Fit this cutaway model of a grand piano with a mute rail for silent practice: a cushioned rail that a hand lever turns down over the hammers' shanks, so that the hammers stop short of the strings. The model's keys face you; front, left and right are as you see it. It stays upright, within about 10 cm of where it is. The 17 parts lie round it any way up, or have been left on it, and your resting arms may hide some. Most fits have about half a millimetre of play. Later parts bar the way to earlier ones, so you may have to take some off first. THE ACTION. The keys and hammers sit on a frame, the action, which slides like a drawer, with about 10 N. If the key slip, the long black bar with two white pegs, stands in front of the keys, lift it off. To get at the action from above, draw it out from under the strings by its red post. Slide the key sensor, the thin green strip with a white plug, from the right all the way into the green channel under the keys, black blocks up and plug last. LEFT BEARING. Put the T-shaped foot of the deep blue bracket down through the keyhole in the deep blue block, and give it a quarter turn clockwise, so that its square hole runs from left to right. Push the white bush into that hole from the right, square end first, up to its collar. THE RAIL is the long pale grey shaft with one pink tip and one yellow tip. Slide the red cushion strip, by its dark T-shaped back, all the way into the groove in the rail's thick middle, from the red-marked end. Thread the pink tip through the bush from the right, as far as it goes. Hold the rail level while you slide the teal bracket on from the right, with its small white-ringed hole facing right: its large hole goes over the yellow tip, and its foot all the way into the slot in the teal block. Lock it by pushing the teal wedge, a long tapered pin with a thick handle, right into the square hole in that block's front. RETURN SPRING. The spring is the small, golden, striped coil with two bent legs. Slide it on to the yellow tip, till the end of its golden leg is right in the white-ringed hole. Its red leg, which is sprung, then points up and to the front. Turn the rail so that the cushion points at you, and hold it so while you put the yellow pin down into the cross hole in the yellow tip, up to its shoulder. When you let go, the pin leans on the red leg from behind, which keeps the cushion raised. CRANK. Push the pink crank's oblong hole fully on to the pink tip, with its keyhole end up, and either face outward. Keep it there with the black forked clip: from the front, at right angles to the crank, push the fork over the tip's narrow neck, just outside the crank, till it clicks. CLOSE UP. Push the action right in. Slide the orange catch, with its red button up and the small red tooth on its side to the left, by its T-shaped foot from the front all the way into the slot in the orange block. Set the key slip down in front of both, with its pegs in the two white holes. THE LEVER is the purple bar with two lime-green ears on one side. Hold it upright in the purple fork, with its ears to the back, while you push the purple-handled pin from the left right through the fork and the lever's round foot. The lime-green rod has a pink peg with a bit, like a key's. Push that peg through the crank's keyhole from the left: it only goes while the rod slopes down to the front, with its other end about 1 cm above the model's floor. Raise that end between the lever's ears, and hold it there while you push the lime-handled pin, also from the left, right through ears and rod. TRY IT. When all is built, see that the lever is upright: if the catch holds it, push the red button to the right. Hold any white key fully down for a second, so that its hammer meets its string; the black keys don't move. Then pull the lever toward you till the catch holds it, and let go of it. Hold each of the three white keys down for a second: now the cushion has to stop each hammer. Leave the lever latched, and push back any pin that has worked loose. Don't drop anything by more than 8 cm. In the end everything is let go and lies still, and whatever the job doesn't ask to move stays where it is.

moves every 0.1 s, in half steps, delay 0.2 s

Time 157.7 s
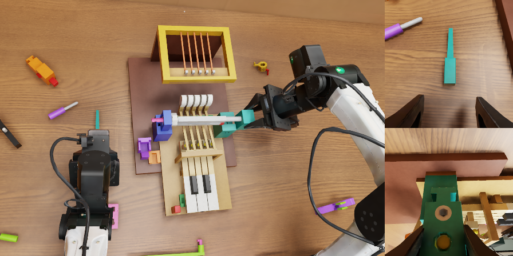C569 R578687312449586493510498401034 L492707294496571570600500506049

R501492510
R501498506
hold
hold
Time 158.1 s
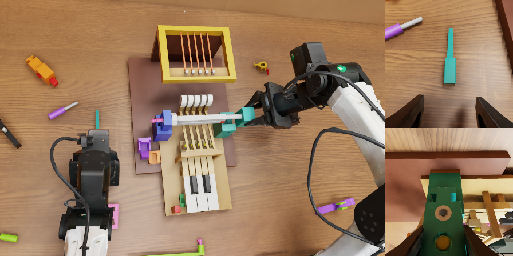C569 R578686313449586495510500400034 L492707294496571570600500506049

R502504500
R502504500
R502504500
R500504500
R500504500
R500504500
R500504500
R494504497
R490504497
R485504494
R485504494
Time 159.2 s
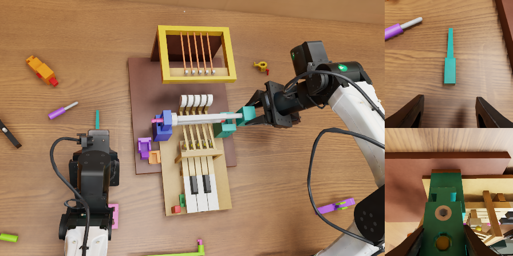C569 R578685313450587495510500400034 L492707294496571570600500506049

R490504495
R496504498
R498504498
R498504498
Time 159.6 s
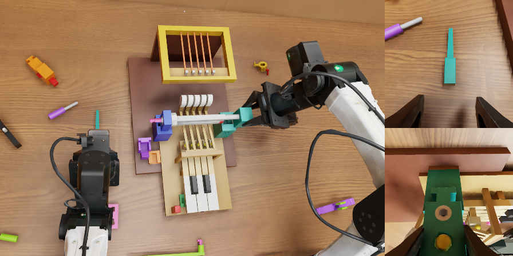C569 R576685312450587494510499400034 L492707294496571570600500506049

R498504498
R498504496
R498504496
R499504494
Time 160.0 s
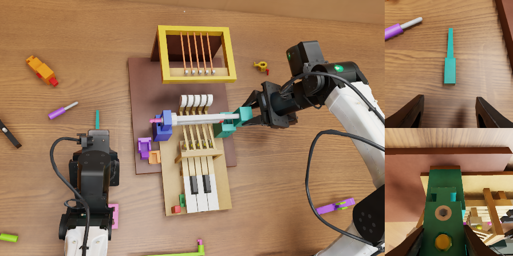C569 R576685313450587495510499400034 L492707294496571570600500506049

R501504494
R500504496
hold
hold
R494500497
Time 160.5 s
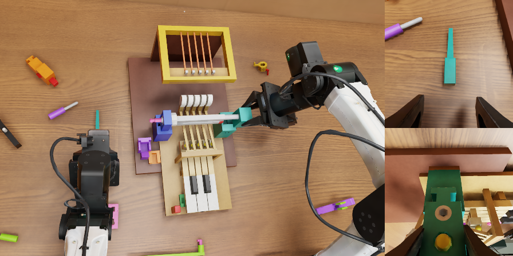C569 R576686313450587494510499400034 L492707294496571570600500506049

R490500497
R484500496
R480500496
R486500495
R490500495
R496502498
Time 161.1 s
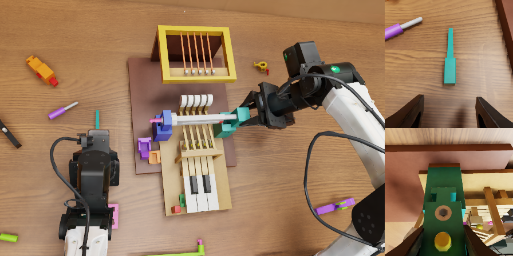C569 R574686312450587494510499400034 L492707294496571570600500506049

R496500498
R496500498
R496500498
R496500498
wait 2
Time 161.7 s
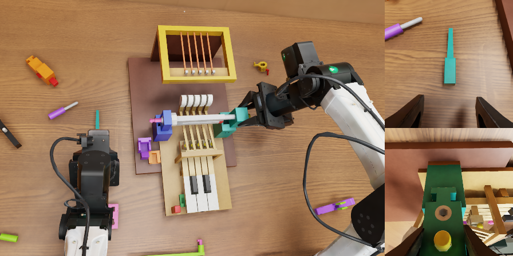C569 R573686312450587494509499400034 L492707294496571570600500506049

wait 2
R490500497
R478500498
R468500497
R466500496
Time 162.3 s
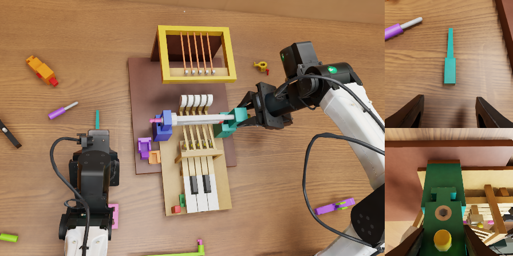C569 R572686312450586494510499400034 L492707294496571570600500506049

R478500498
R482498498
R480498496498500504490
R478496496
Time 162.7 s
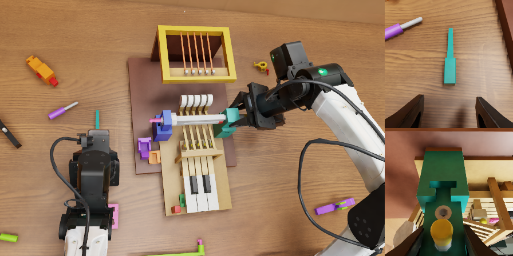C569 R568686312451587495510500401034 L492707294496571570600500506049

R478496496
R478496496
R478496496499496506490
R478496496499496506490
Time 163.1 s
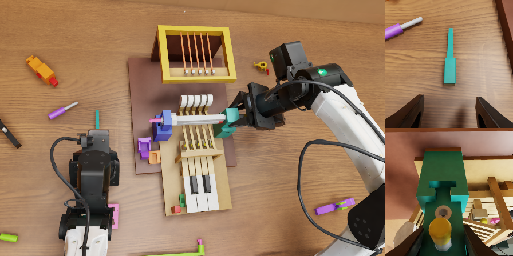C569 R568686312451587495509499400034 L492707294496571570600500506049

R484498496
R490498499498498504490
R496498500
R502500502
R502500502500500504490
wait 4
L499508508
L498518516
L500524524
L499524526
L497522528
L497522528502500500500
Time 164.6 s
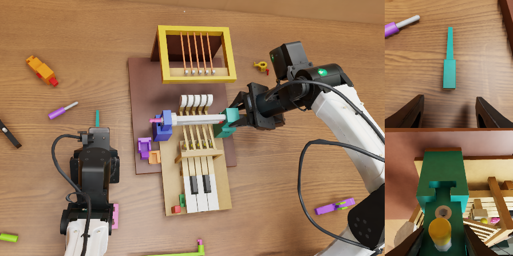C569 R568686312451587495509499400034 L492710297496571570600500506049

L495522526
L495524526
L496516516
L495508508
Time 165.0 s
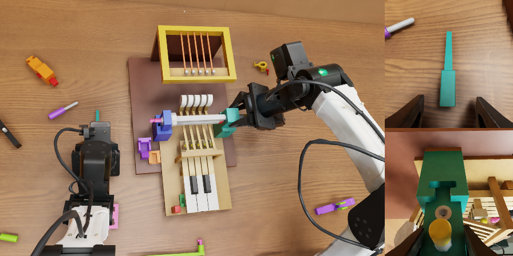C569 R568686312450587495509499400034 L492713301496571571600500506049

L496500504
L496500504
L496500504
L496500504
hold
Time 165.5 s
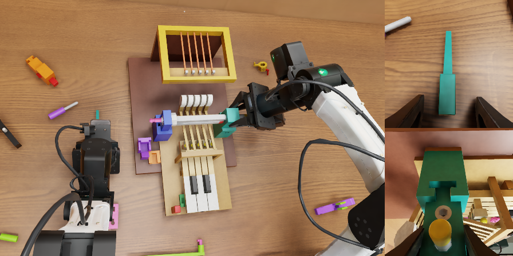C569 R568686312450587495509499400034 L492715302496571570600500506049

hold
hold
L500500500502500500460
L500500500502500500460
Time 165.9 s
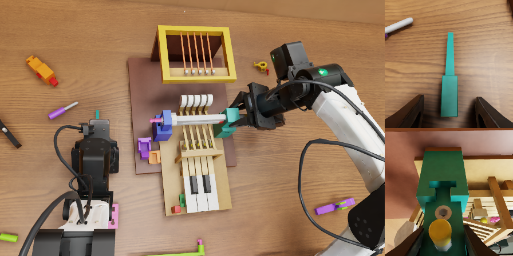C569 R568686312450586495509499400034 L491715302496571571600500506049

L500502498500500500474
L500504496498500500486
L500504496498500500486
L500504496498500500486
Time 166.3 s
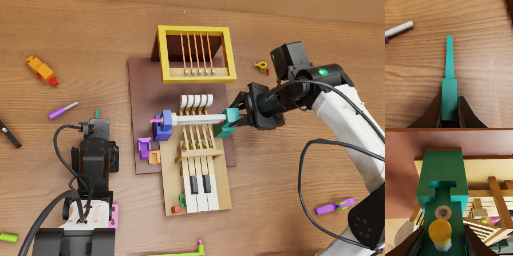C569 R568686312450586495509499400034 L491714303496570572600500506015

L500504496
L500504496
L500504496
L500504496
L500504496
L500502496
L500502496
L500502496
L500502496
L500502496
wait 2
R500500500500500498533 L503456508506500501490
R500500500500500498533 L504408519512500501490
R502500502500500498527 L512370541524498500490
R508504505503500494500 L518338576542498500490
R527466513509498495500 L522334577544496501490
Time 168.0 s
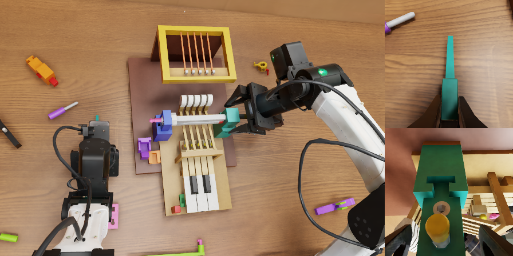C569 R566685311447585494509498400066 L492708301496572569600500506015

R544428519515496495500 L522344563538494500490
R560422524538478502500 L521340550538492500490
R573434530558464506500 L521332546542490498490
R572438524570450507500 L528326537543490494490
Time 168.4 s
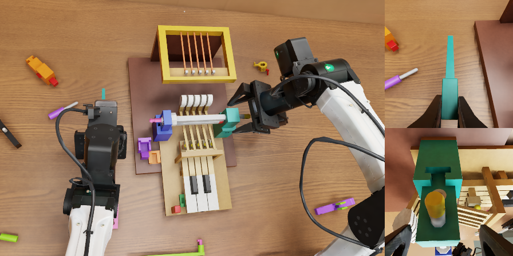C569 R570679312447585494512501401066 L496687310497560580600500504015

R565436517578442504500 L533326530541490490490
R559440512582438501500 L554334522536490486490
R557444508583438497500 L569342515532490481490
R557450510583440491500 L595378514523490476490
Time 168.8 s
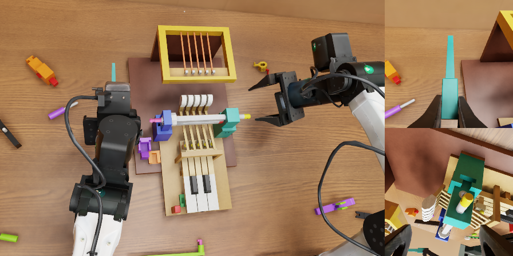C569 R579671317443582510530532410066 L501668314497548588600498505015

R557458514584440487500 L609408511515490471490
R558476524584442481500 L620450510505490472490
R557490532585444477500 L622482509499488476490
R558520544583446472500 L623492499498486478490
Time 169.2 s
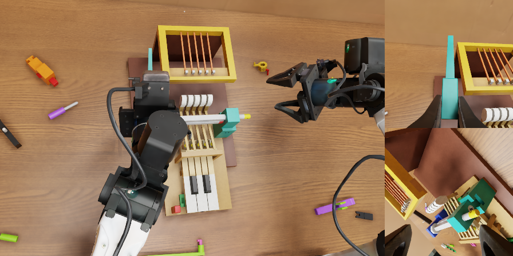C569 R587664322440575527553563443066 L520654315503544590599489502015

R559540552582448470500 L623490493500486478490
R560566557576452466500 L620486482502486480490
R560596557568456463500 L619486478504486480490
R561622549565458458500 L618492468506486483490
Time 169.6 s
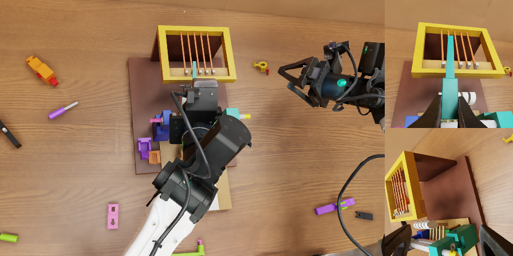C569 R597667335439563548571570497066 L545659311507552585599484502015

R564628541565460456500 L615498460506486485490
R566624527565462453500 L604516448503486488490
R567620517565462451500 L594526443501488488490
R557620508564464446500 L573544437499488494490
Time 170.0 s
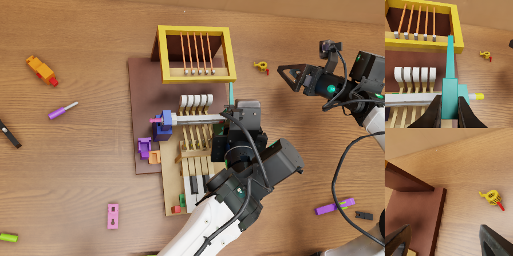C569 R605682346441555559580551532066 L563664304508555583598483502015

R552620505562466444500 L559558434496488496490
R519602508543476458500 L537572433492488501490
R496582516523484472500 L521580434489488505490
R484552516510492485500 L502582440489488507490
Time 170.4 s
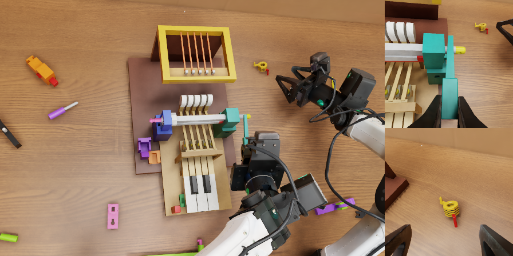C569 R614700352443546568581513558066 L574677290505562578599489503015

R482532522505496490500 L494588443491488511490
R492506523507500493500 L486568478495490510490
R504496519507504493500 L485550512497490506490
R511496511505506494500 L491520533502494500490
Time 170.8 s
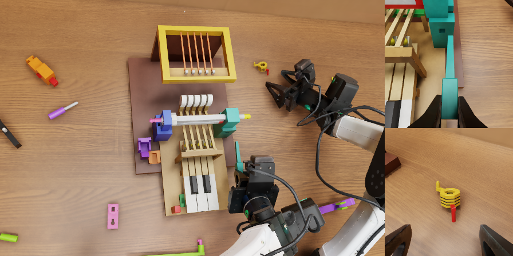C569 R611710354442546567577505564066 L574693279496571571600500506015

R511498509503504494500 L494506542504494498490
R509500509503504494500 L497504528
R509500509503504494500 L502504516
R508502505 L507500511
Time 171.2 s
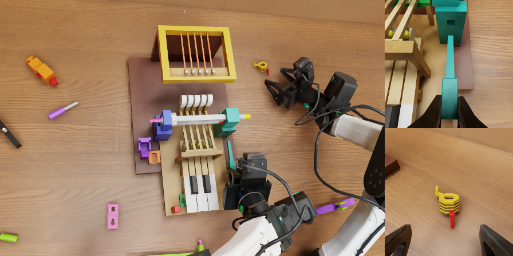C569 R611709354442546568577503564066 L572696283493572570600500510015

R506500505 L507498509506500499490
R504500502 L507498509506500499490
L505498509506500499490
L501498508
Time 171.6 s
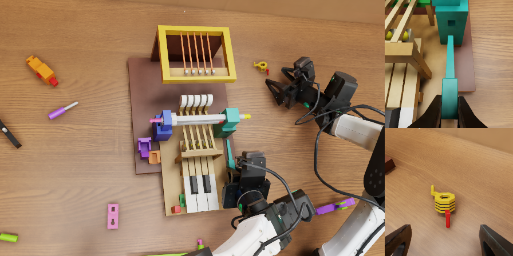C569 R612710355444547569578502562066 L572696283493572569600500509015

L497498506
L498498504
L498498504
hold
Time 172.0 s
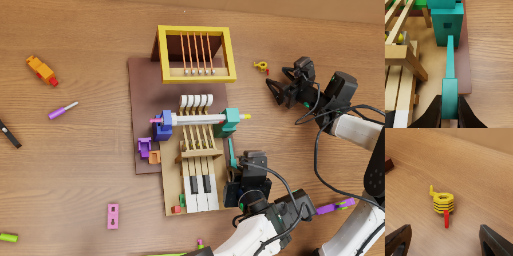C569 R612709355445547569578501562066 L573696284494571570600499509015

hold
hold
hold
L497502506
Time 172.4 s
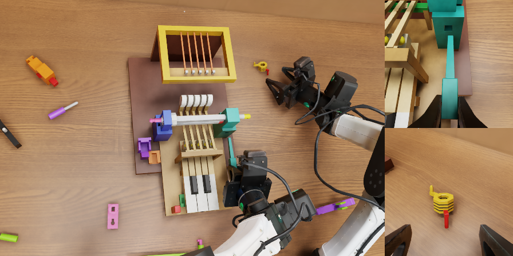C569 R612709355445546569578501562066 L573696284494570571600500509015

L497500512
L495502512
L495502512
L497504512
L497504510
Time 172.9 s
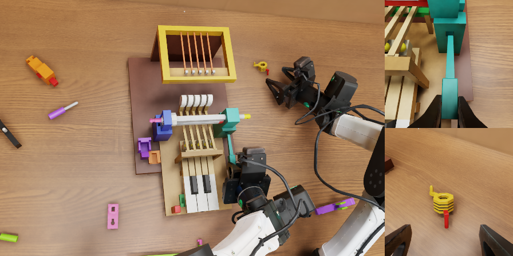C569 R612709355445546569578501562066 L572695287493569572600499510015

L500506504
L500504502
L500504502
L500504502
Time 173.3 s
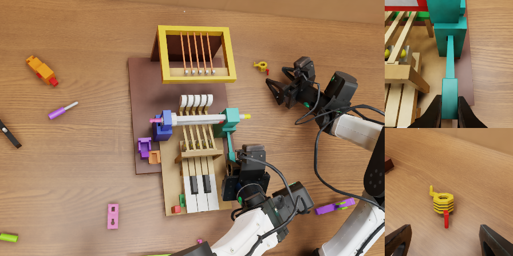C569 R612709355445546569578501562066 L572695288493569572600500509015

L500504502
L500504502
hold
hold
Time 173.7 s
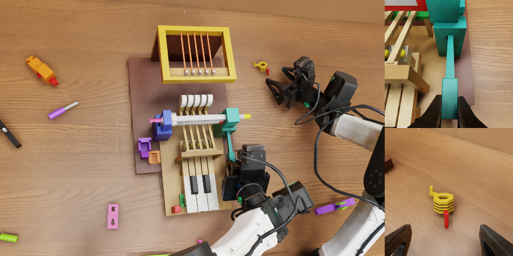C569 R612709355445546569578501562066 L572695288493569572600500509015

L504500496
L505500494
L505500494
L505500494
L505500494
L502500496
hold
L500500502
L499500508
L499498512
L501498514
